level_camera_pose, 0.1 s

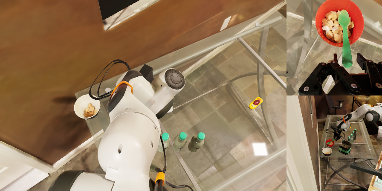R 14 903 441, -25 93 26, 54 -9 83, 52. Camera 958, 0 89 45, 100 1 0
R503726360475593526554491583052

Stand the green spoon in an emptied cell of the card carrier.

R503726360475594525554492584048
